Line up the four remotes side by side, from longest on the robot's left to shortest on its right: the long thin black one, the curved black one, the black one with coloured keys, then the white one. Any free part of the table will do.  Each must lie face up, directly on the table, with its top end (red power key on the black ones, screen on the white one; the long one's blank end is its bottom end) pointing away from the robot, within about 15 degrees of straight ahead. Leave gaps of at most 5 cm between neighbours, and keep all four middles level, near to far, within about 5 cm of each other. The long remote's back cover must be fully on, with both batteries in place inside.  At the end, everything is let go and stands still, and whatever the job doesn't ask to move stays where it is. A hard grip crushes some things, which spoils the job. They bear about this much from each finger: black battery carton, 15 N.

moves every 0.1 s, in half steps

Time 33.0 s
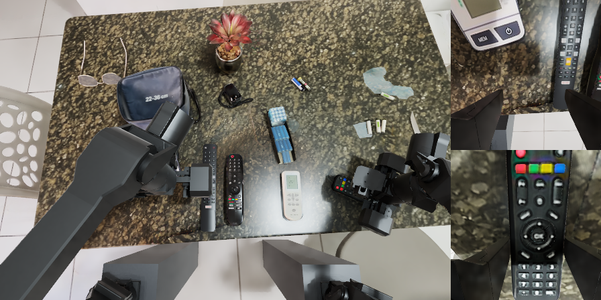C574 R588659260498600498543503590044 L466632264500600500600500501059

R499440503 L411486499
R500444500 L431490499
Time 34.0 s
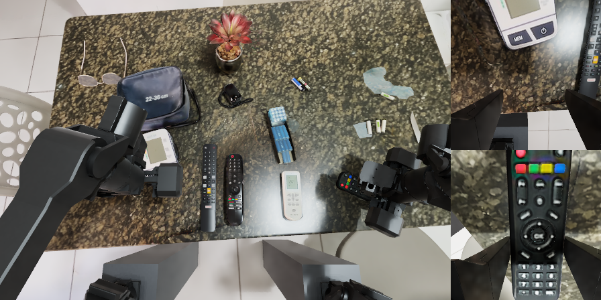C574 R585649260499600497548503588044 L455630264500600500600500501059

R406488501501544502490
R388488501501554502490
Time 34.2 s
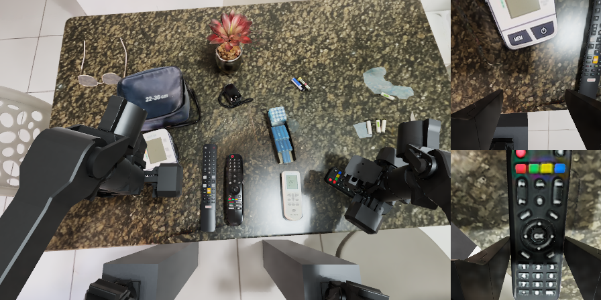C574 R578648261499600498557503582044 L455630264500600500600500501059

R377490501501558502490
R377492501501560502490
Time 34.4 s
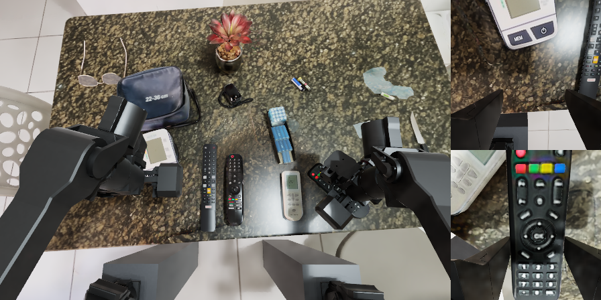C574 R565647261499600497573503568044 L455630264500600500600500501059

R377496501501560502490
R376498502499560503490
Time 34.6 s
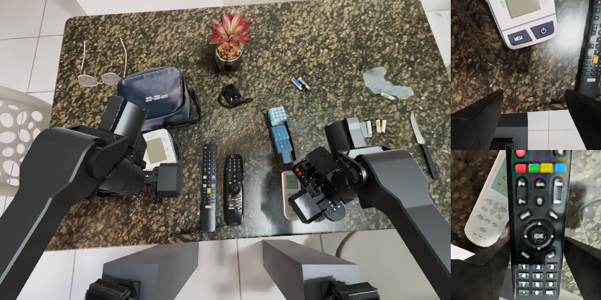C574 R550647261499600498588502547044 L455630264500600500600500501059

R376502502499560503490
R376502502501560502490
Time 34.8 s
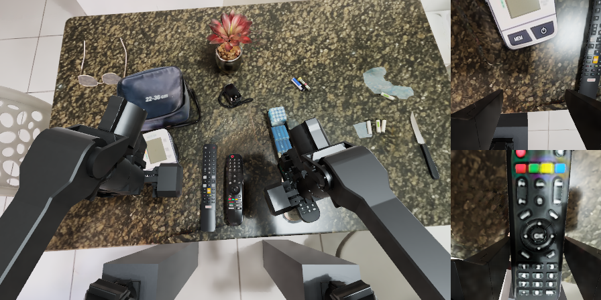C574 R537647261498600498596502528044 L455630264500600500600500501059

R387510503501554502490
R401518504501552502490
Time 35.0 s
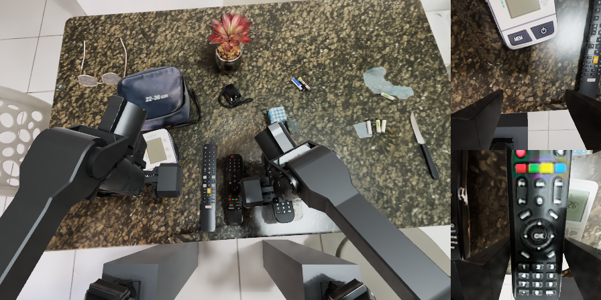C574 R526648262498600499600502509044 L455630264500600500600500501059

R439540502498530501490
R471556500500510500490
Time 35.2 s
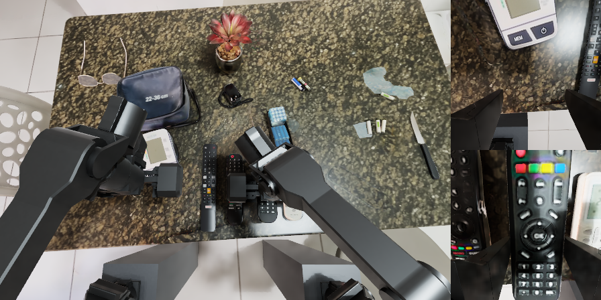C574 R521653262498600499600502499044 L455630264500600500600500501059

R494550501
R498536501
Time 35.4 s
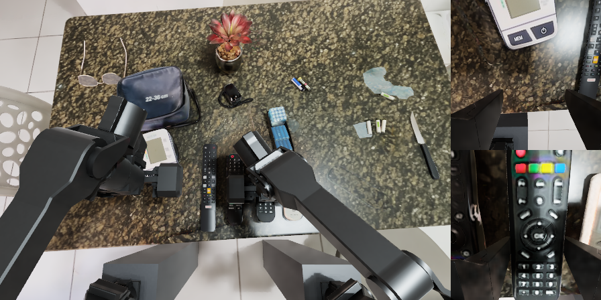C574 R520657262499600499600501501044 L455630264500600500600500501059

R500526500
R500526500
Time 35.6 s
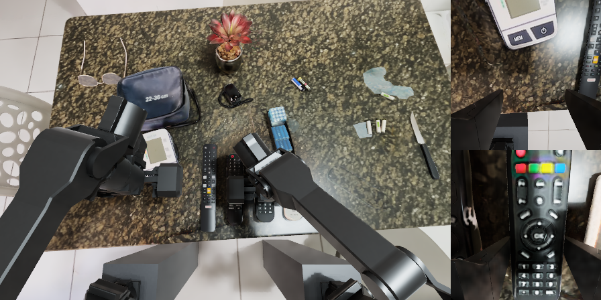C574 R520659262499600499600501501044 L455630264500600500600500501059

R500514500
R500504500
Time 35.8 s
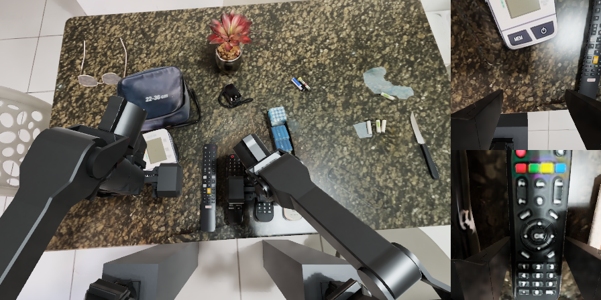C574 R520661262498600499600502501044 L455630264500600500600500501059

hold
hold
hold
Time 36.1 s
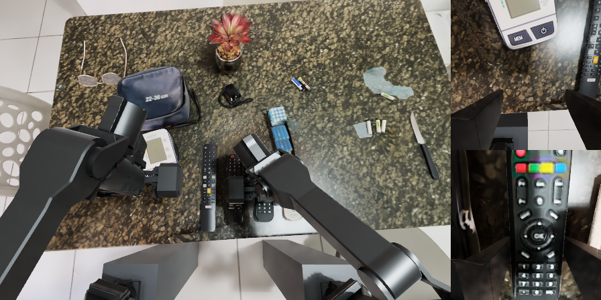C574 R520661262498600499600502501044 L455630264500600500600500501059

R502500499500500500514
R501502497498500501505
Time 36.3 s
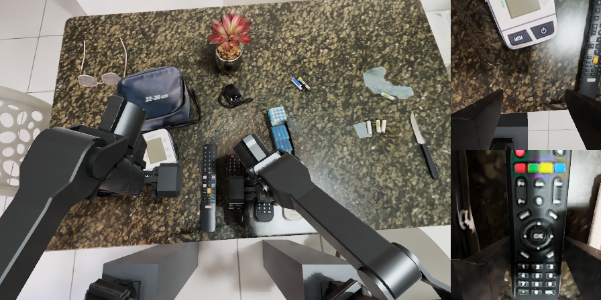C574 R520661262499600499600501500050 L455630264500600500600500501059

R499500498500500500514
hold
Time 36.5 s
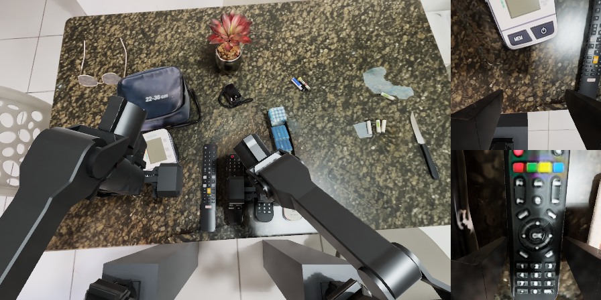C574 R521661262499600499600501500056 L455630264500600500600500501059

R501472502500500500507
R502446499
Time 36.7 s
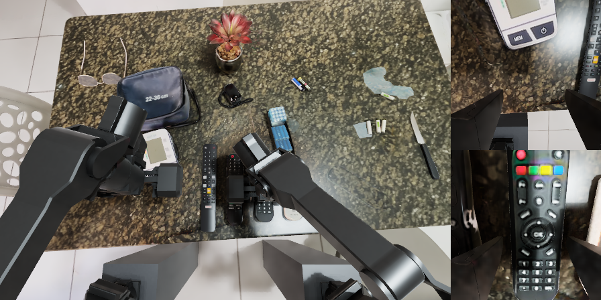C574 R520658262498600499600502500059 L455630264500600500600500501059

R500416500
R502402499
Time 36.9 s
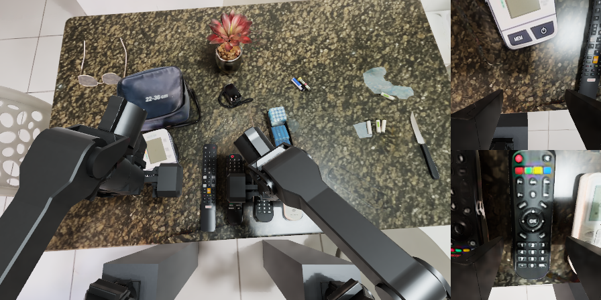C574 R521650262499600498600501500058 L455630264500600500600500501059

R536404501
R572414500
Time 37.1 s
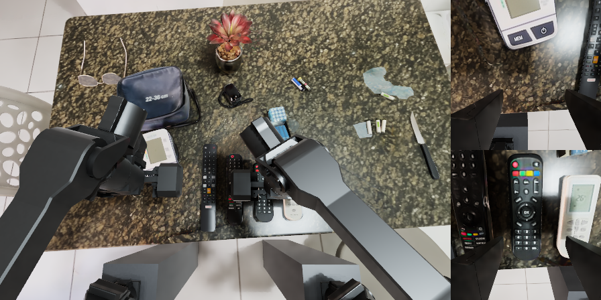C574 R525640262498600498600502500058 L455630264500600500600500501059

R604442501500500500506
R616464499500500500506
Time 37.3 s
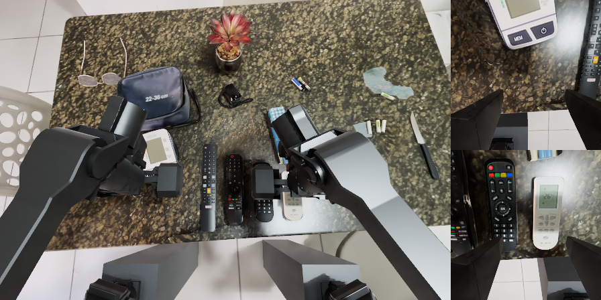C574 R536635262498600498600502499061 L455630264500600500600500501059

R621476500501500497506
R618478499
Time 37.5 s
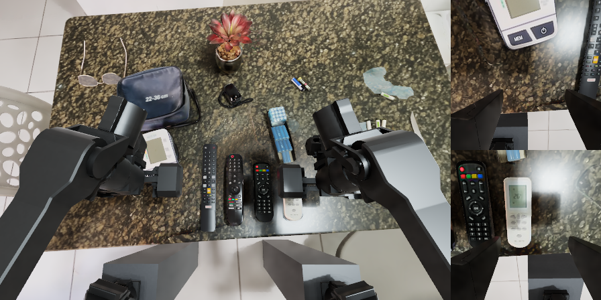C574 R548632262498600499600502499063 L455630264500600500600500501059

R594482499
R574486499
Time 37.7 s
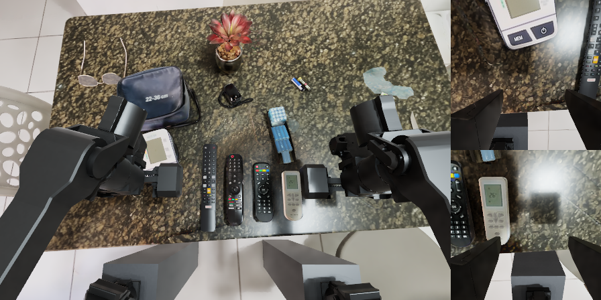C574 R557631262498600498600502500063 L455630264500600500600500501059

R538492500
R512496501
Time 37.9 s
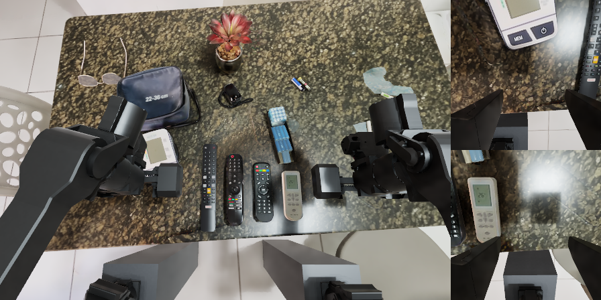C574 R560630262498600499600502500063 L455630264500600500600500501059

hold
hold
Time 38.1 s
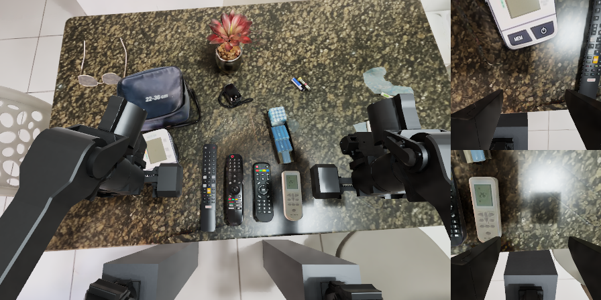C574 R560630262498600499600502500063 L455630264500600500600500501059

hold
hold
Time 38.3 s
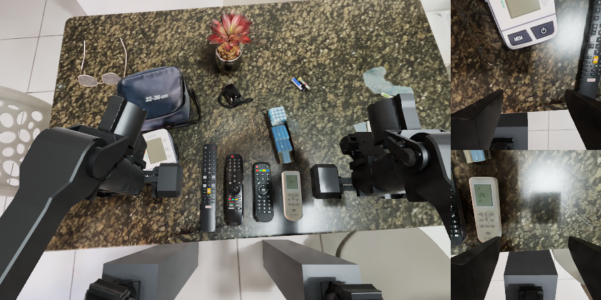C574 R560630262498600499600502500063 L455630264500600500600500501059

hold
hold
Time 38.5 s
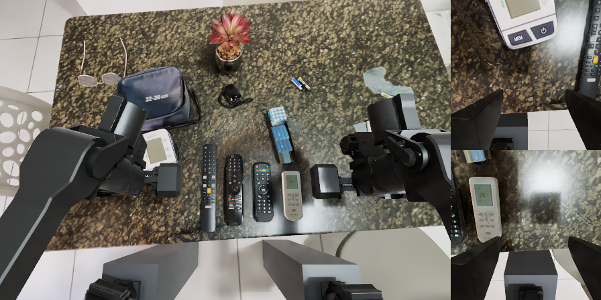C574 R560630262498600499600502500063 L455630264500600500600500501059

hold
hold
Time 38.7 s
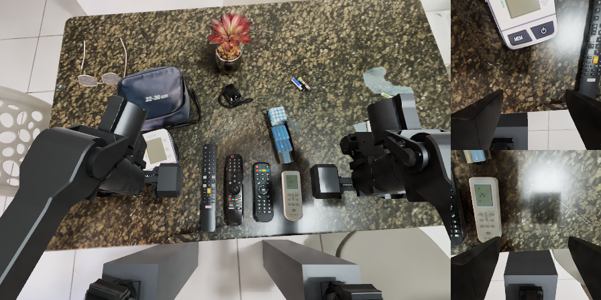C574 R560630262498600499600502500063 L455630264500600500600500501059

hold
hold
